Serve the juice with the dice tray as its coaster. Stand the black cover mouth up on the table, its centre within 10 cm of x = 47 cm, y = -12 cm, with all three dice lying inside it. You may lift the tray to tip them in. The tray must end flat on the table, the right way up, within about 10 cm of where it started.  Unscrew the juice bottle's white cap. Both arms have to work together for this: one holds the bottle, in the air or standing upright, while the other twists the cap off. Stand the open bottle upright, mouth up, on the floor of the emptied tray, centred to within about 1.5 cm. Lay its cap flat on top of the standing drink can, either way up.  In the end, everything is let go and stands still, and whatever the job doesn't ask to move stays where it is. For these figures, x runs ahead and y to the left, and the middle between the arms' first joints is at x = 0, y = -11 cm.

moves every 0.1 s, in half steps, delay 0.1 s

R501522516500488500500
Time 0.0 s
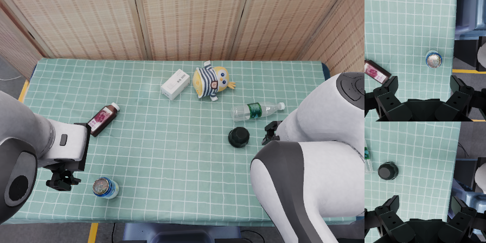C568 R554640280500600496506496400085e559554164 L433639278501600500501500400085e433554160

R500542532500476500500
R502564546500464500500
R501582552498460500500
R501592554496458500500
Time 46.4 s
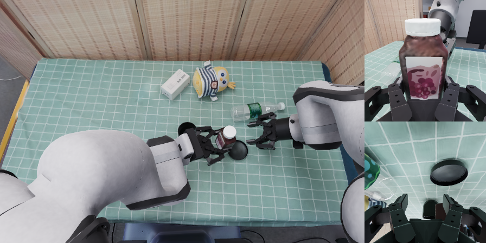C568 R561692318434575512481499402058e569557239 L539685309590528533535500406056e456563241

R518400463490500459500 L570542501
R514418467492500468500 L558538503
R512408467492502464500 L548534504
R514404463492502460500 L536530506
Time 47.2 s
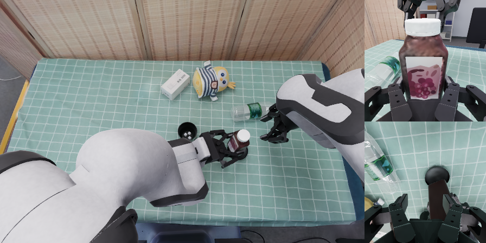C568 R565672315470595503484498401058e561548216 L550690308590528533534499406056e461568245

R450452456496504460500 L524520505
R460466458498504466500 L520520505
R474474463499504472500 L518520505
R482478467499506476500 L516518505
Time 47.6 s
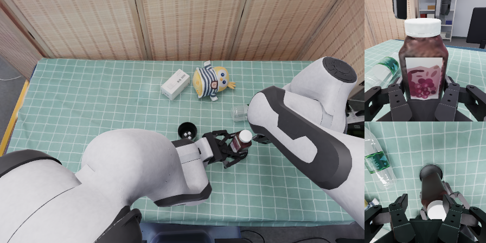C568 R558667311486599500485498401058e558546208 L552691308590528533535499406056e462569245

R483478469499506480500 L518518503
R487478471501506480500 L516518505
R491476472501506482500 L516518505
R493476472501506480500 L514518505
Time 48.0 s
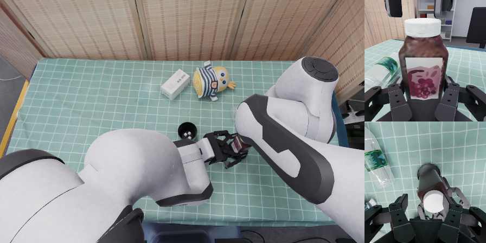C568 R554667311491600500485498401058e557546207 L553691308590528533534499406056e463570246

R493476472499506482500 L514516505
R499476472501506484500 L512516505
R503478472501504488500 L510514504
R511480473501506488500 L510514504
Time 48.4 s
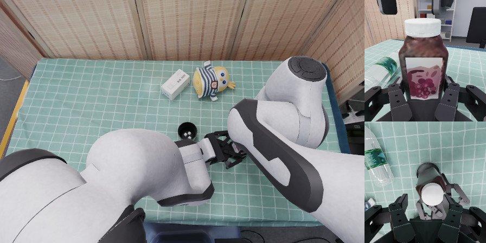C568 R551666310495600499485499401058e556546206 L554692308590528533534499406056e463570246

R513480473500506490500 L508514506
R513480475500506490500 L508514504
R513480475500506490500 L506512504
R511480477500506490500 L504508502
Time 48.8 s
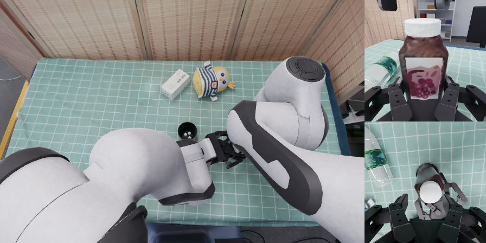C568 R552666309497600499484499401058e556546205 L554693308590528533534500406056e464571247

R507482484502504494500
R504488490
R504494498 L498494500
R506502502 L498494500
